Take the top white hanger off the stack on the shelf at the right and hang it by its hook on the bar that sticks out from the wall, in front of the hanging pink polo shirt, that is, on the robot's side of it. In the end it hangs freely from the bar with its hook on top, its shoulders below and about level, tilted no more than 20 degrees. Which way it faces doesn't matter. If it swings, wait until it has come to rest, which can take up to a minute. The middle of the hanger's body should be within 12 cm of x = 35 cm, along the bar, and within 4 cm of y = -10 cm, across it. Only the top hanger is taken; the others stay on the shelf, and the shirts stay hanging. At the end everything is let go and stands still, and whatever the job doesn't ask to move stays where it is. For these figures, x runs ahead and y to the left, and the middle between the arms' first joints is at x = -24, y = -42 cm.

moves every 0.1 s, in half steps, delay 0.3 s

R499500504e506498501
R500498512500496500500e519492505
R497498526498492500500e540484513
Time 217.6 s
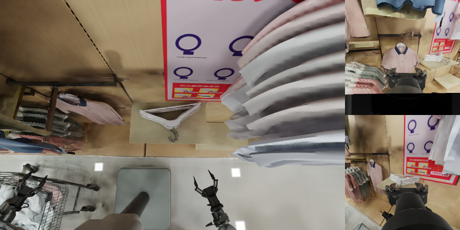C575 R539748233464526590593499537090e516749092 L312753232534529589593500465090e345770112

R497498542496490497500e561476521
R492498556496488497500e576466530
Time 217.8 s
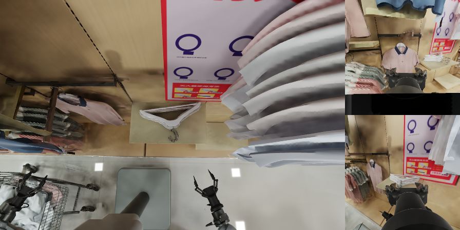C575 R539747234464526590593499538090e517749092 L312753232534529589593500465090e345770112

R487500565494484497500e590456540
R481506576492482497500e600448554
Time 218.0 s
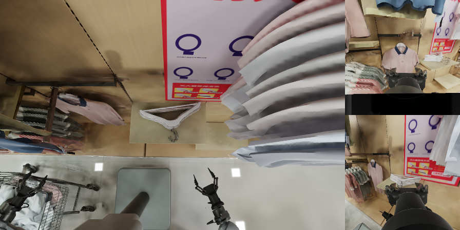C575 R539747238461527588591499540090e523747094 L312753232534529589593500465090e345770112

R475508585490482496500e606438567
R468516592489480494500e606430581
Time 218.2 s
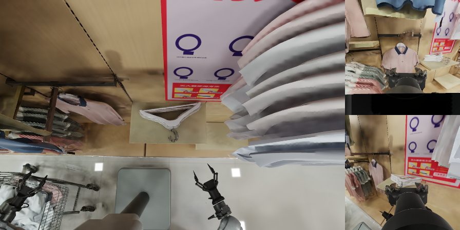C575 R538747244457528586589499545090e531743098 L312753232534529589593500465090e345770112

R461522597487480492500e603424597
R454530600485480491500e594418610
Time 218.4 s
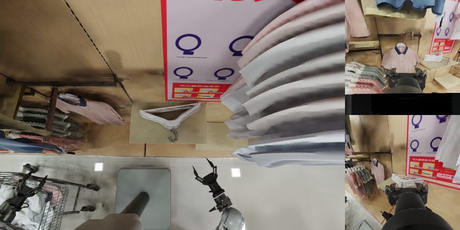C575 R537747252453530583587500549090e541737104 L312753232534529589593500465090e345770112

R446538598483480491500e584414622
R442546597482482489500e570412632
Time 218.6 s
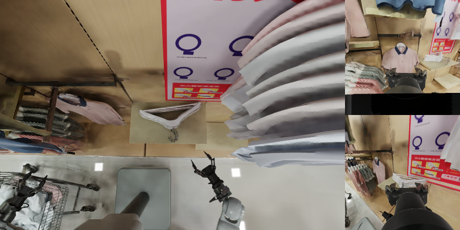C575 R534749262449534579584500555090e551730113 L312753232534529589593500465090e345770112

R437552594482482487500e555412640
R434556588482484485500e540416645
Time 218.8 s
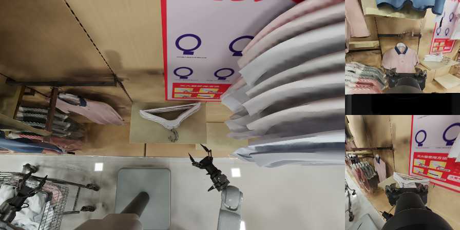C575 R529752272445539574580501560090e559722124 L312753232534529589593500465090e345770112

R435560582483486483500e521420644
R434560576485486481500e508428641
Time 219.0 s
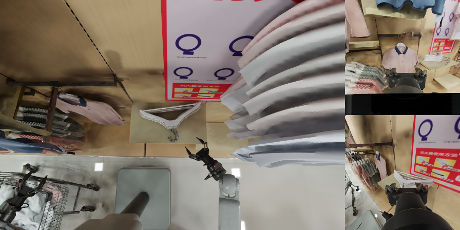C575 R524757281443546568577502564090e565714137 L312753232534529589593500465090e345770112

R435562568485486481500e494436637
R439556560487488483500e484442625
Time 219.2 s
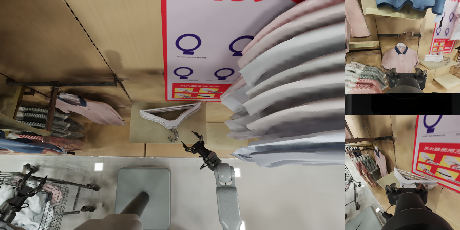C575 R518762290443552563575501566090e568706151 L312753232534529589593500465090e345770112

R450544556491490482500e479448610
R455534549495492485500e476460593
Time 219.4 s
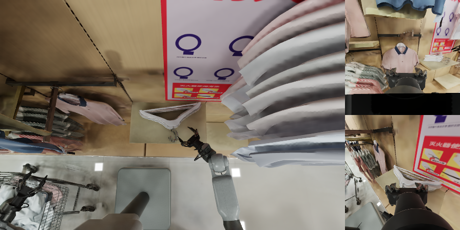C575 R512769296443559558572501569090e568700164 L312753232534529589593500465090e345770112

R462536534494492487500e475470575
R472528523495494491500e480478555
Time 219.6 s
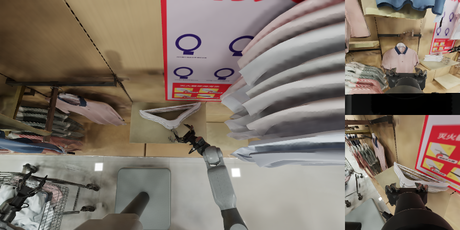C575 R507772302445564554570499571090e566695174 L312753232534529589593500465090e345770112

R483518515499498496500e486486532
R495510505e494494513
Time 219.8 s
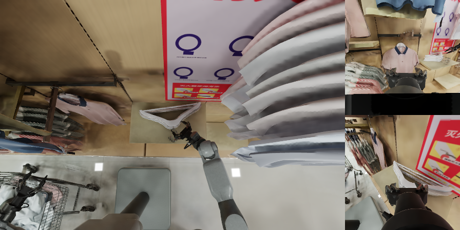C575 R503776306447567552568497573090e564692182 L312753232534529589593500465090e345770112

R500504502
hold
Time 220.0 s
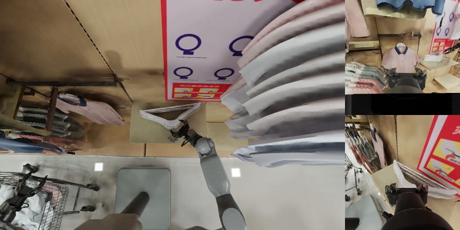C575 R501778308447568551567497574090e562690186 L312753232534529589593500465090e345770112

hold
hold
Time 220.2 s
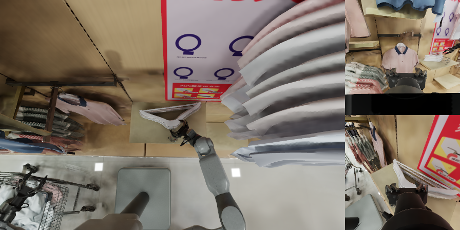C575 R501778307448569551567497574090e562690186 L312753232534529589593500465090e345770112

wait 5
R496504501500488500500
R493510503500478500500
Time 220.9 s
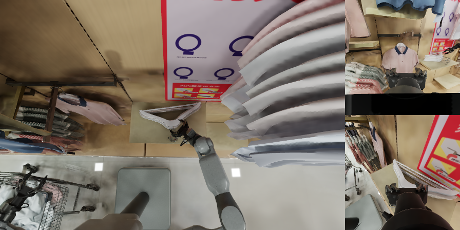C575 R501778308448568551567496574090e562690187 L312753232534529589593500465090e345770112

R495520505498472498493
R493524503498468498493
R493526507498466498491
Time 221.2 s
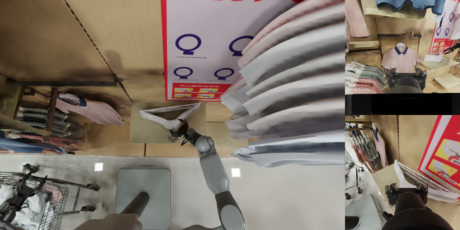C575 R500778308443568547561496579090e560689190 L312753232534529589593500465090e345770112

R493526507498466500495
R490526508498466500493
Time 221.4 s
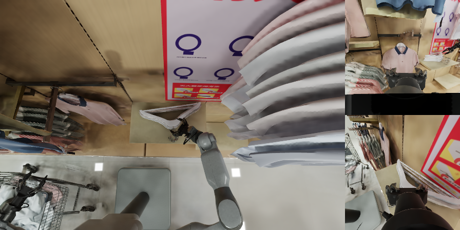C575 R499779308438568540551496586084e558689195 L312753232534529589593500465090e345770112

R491526506498466498495
R490526508498466498493
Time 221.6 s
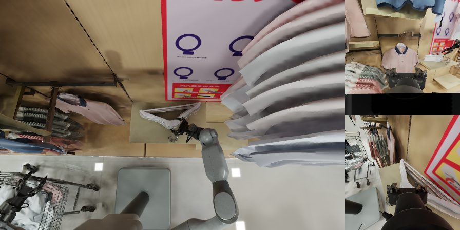C575 R498781309433567532540496592080e554690202 L312753232534529589593500465090e345770112

R488526508498464500495
R490526508500470500494
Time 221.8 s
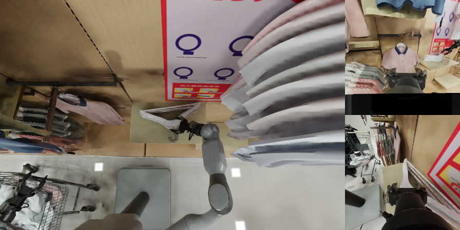C575 R498783309430567523528496596076e549692209 L312753232534529589593500465090e345770112

R490526508500476498500
R489526504498486500495
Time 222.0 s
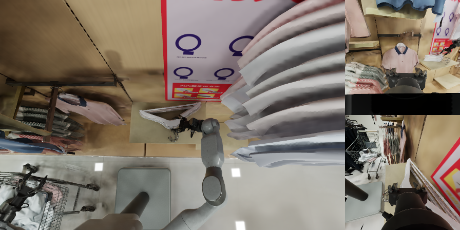C575 R497784310427567513515496599072e543696216 L312753232534529589593500465090e345770112

R485528503
R488524498
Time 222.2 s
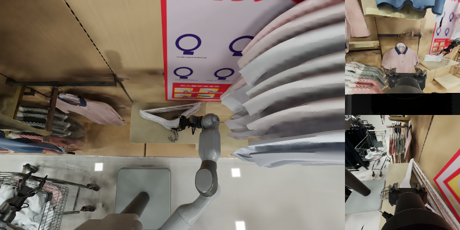C575 R496786310426567507506496600069e538700222 L312753232534529589593500465090e345770112

R492516497
R496508499500500500460
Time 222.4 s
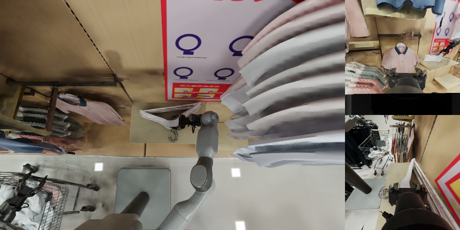C575 R495788311426567506504496600067e535703224 L312753232534529589593500465090e345770112

R498506498500500500460
R499504496498500500460
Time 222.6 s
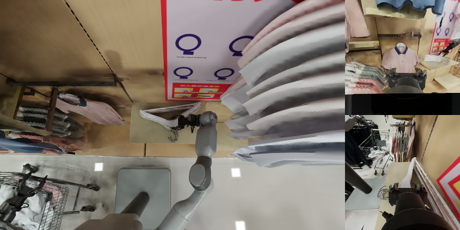C575 R494789311426567506504496600066e534704224 L312753232534529589593500465090e345770112

R499504494498500500460
R499504494498500500460
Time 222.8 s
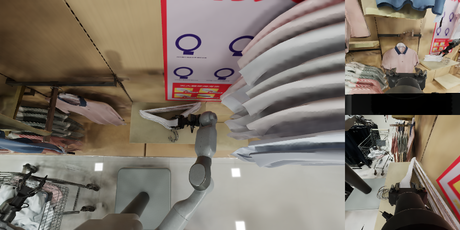C575 R494789311426567506504496600044e534704224 L312753232534529589593500465090e345770112

R501504494498500500460
R503504496
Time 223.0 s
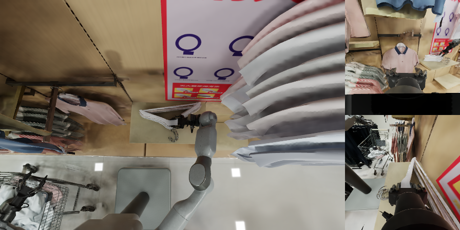C575 R494789311426567506504496600044e534704224 L312753232534529589593500465090e345770112

R503504496
R503504496
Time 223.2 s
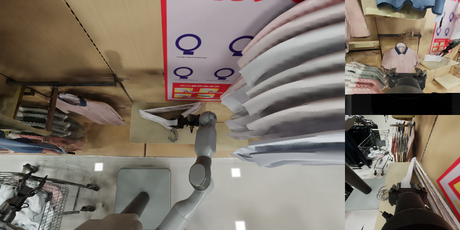C575 R494789311426567506504496600044e535704224 L312753232534529589593500465090e345770112

R503504496
R503504496
R502504498
R500504498
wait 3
R498490498
R497480495
R495456493
R492434499
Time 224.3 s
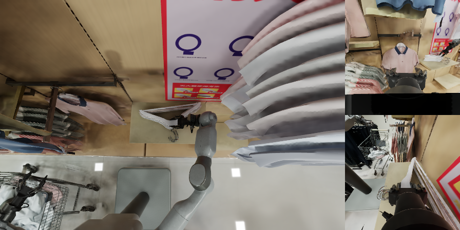C575 R494789311426567506505497600044e535703224 L312753232534529589593500465090e345770112

R481408505503502505490
R471396501501502504490
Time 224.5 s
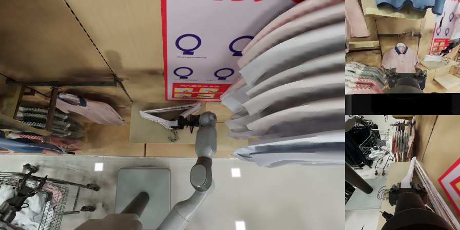C575 R494789308427568503504499600044e536701223 L312753232534529589593500465090e345770112

R437402487488508508490
R406412477478514512490
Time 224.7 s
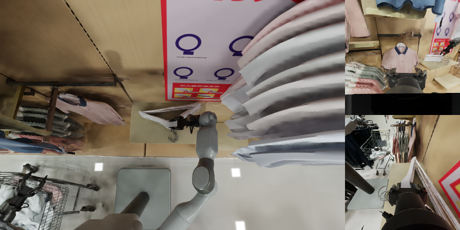C575 R493782307427568503505500600044e538696221 L312753232534529589593500465090e345770112

R388432468473514516490
R386444470473514516490
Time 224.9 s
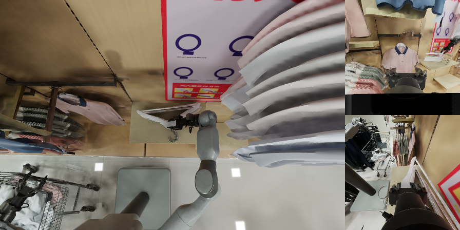C575 R488774306426567502508505600044e540691219 L312753232534529589593500465090e345770112

R388450468471514515490e492472501
R386450468469514515490e491476503
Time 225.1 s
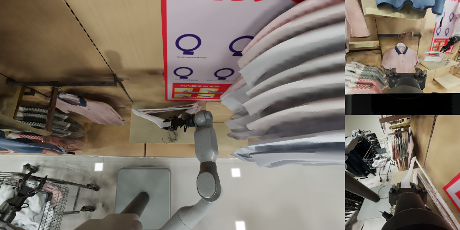C575 R477768302423564499514517598044e541688218 L312753232534529589593500465090e345770112

R386454468469514513490
R382452467471512515490
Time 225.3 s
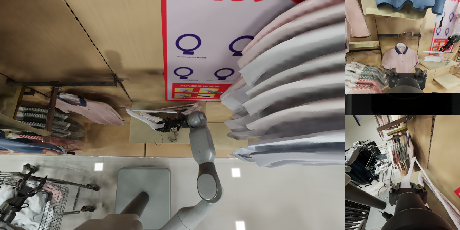C575 R466765298420560497519530594044e541686217 L312753232534529589593500465090e345770112

R382450465471512515490
R384452465469514513490
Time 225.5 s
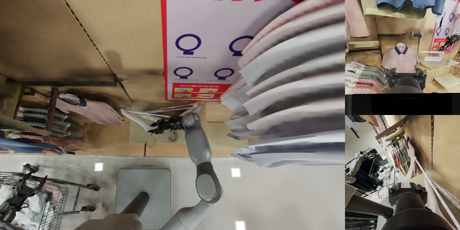C575 R456763295417556494523543587044e540685218 L312753232534529589593500465090e345770112

R384452465469514515490
R384450465471514515490
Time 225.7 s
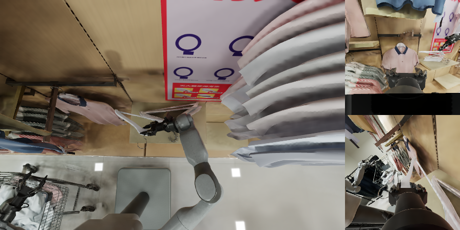C575 R445759291415551492526554580044e540684218 L312753232534529589593500465090e345770112

R383454461469514515490e473472518
R384456457467512515490e464464520
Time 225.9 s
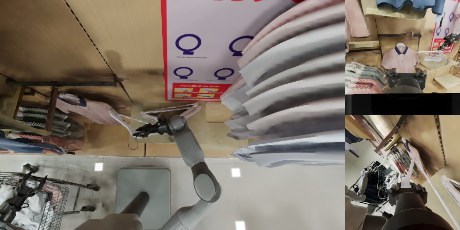C575 R434756288412547492528565571044e539684219 L312753232534529589593500465090e345770112

R387460460468512511490
R387458462469514513490
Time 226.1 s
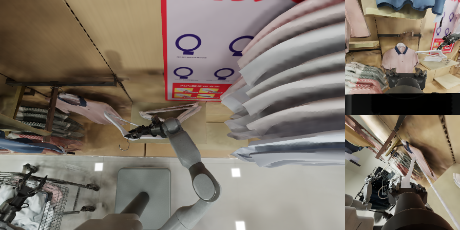C575 R423752284409540492528575560044e537683220 L312753232534529589593500465090e345770112

R385456460469514513490
R386458458467514513490e457480525
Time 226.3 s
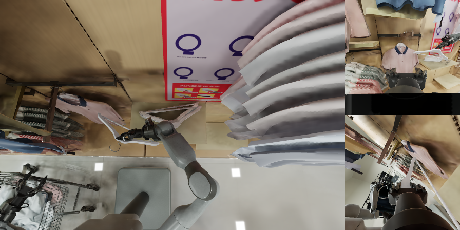C575 R412750281407536492528583548044e534681222 L312753232534529589593500465090e345770112

R384458457467512515490e455486527
R386460458469512513490
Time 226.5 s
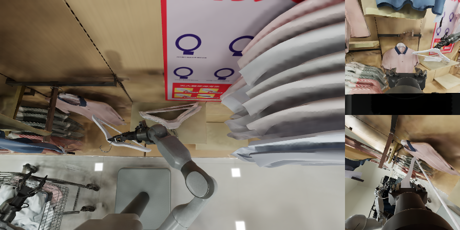C575 R401747277405531494527589536044e531680224 L312753232534529589593500465090e345770112

R379460460469514513490
R375458458467514515490e513792498
